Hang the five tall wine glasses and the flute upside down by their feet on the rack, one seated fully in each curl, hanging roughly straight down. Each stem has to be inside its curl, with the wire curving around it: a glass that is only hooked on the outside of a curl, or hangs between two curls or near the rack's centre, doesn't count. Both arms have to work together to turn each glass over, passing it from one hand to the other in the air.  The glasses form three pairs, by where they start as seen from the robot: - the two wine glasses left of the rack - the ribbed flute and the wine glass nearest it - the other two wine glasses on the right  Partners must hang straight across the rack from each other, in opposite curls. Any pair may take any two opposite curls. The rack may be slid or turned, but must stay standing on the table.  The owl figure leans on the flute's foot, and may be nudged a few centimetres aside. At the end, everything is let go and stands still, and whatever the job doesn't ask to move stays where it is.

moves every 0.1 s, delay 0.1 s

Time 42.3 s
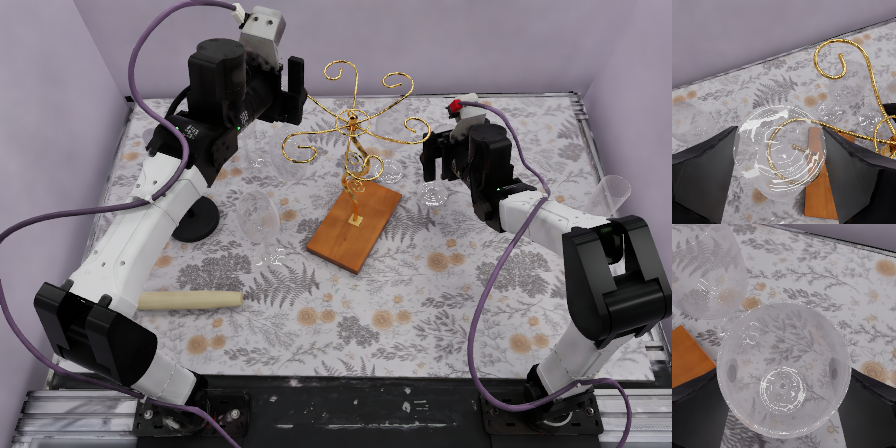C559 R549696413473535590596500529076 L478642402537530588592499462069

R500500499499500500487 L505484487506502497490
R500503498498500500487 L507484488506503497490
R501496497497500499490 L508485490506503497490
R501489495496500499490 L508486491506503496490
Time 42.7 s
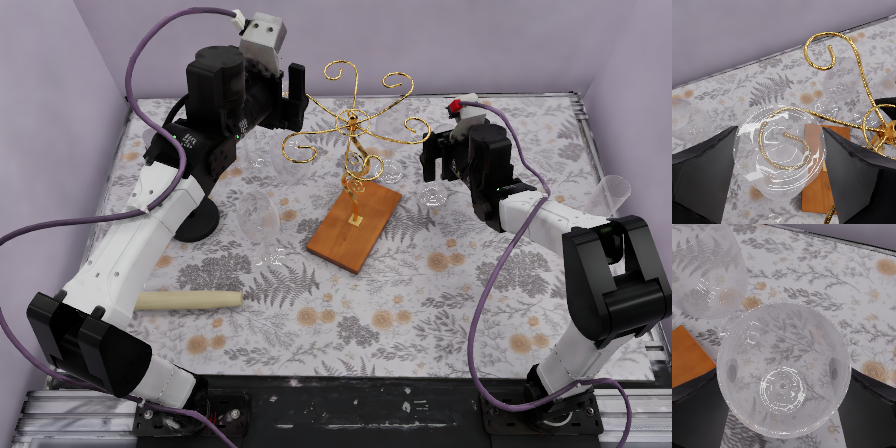C559 R549696412473536589596500529076 L480642399539529588592499460069

R502482497498500499490 L508487493506502496490
R502478498 L507487494507502496490
R503476498502501501490 L505486496507502496490
R503476498 L503486497506501496490
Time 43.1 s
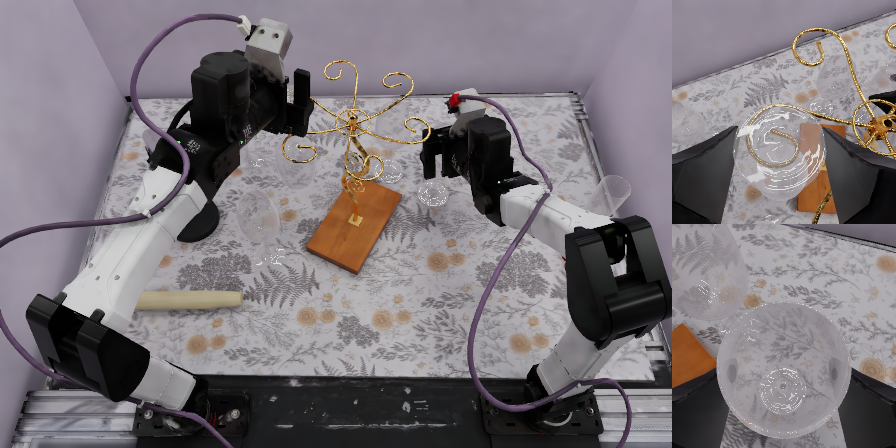C559 R549694413473539588596500529076 L482643398541528587591499458069

R503479498503501501490 L501487498505501497490
R503482499503501501490 L500489498505500497490
R503484499503500501490 L500493498504500498490
R503484499503501501490 L499495498503500498490
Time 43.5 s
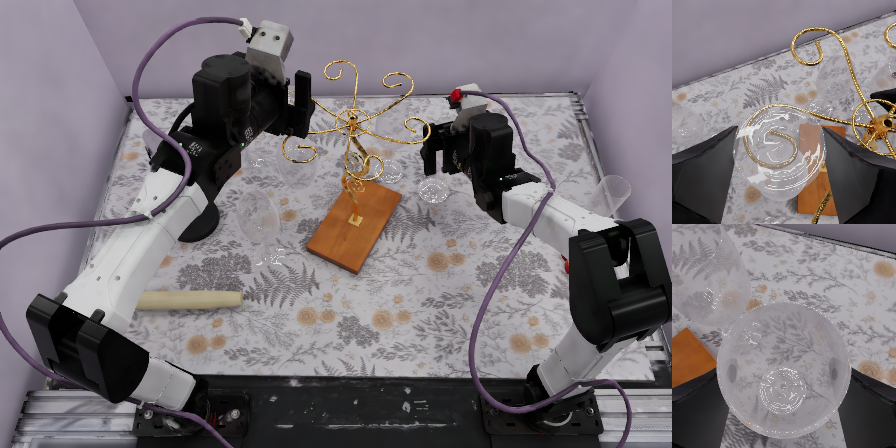C559 R549692413473538589596501529076 L482644398541528587591499458069

R503483500504501501490 L499495498503500498490
R502483500504500501490 L499494497503500498490
R503483500504500501490 L499494497503500498490
R502483500504500501490 L499494497503500498490
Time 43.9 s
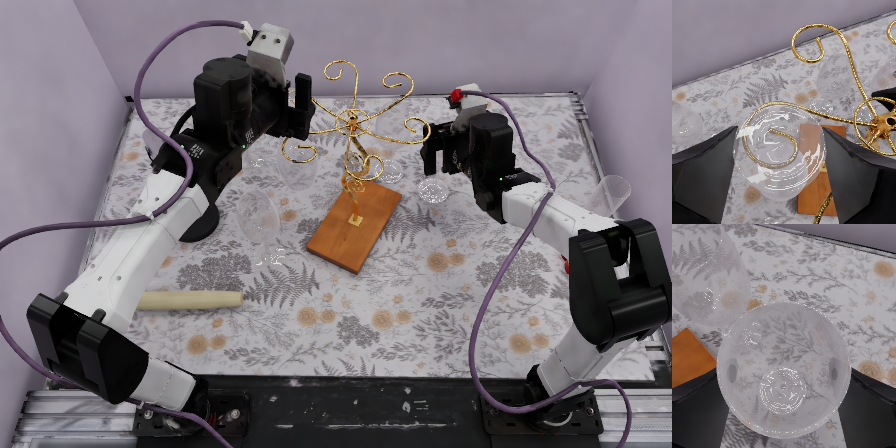C559 R549692413473538589596501528076 L482645398541527587591499458069

R502483500504500501490 L499494497
R502484500504500501490 L499494497
R502484500504500501490 L499494497
R501488500 L499494498
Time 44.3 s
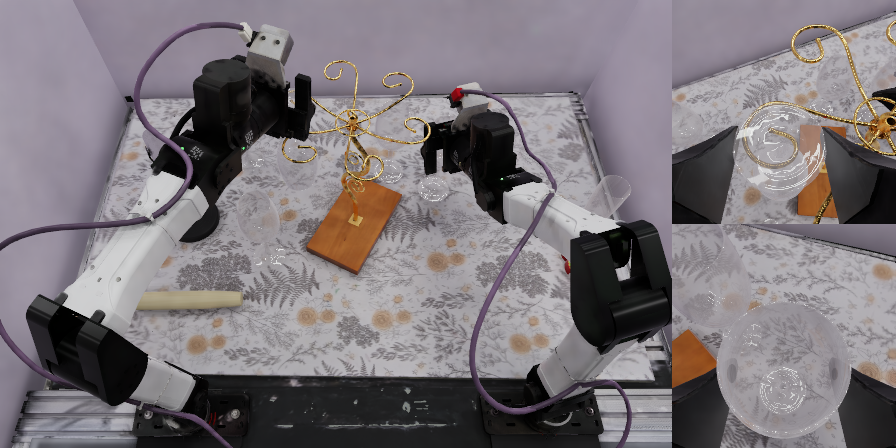C559 R549691413473537589596501528076 L482645398541527587591499458069

R500494500 L499494499
L500494500
R500502501 L500494500
R501502501 L501495500
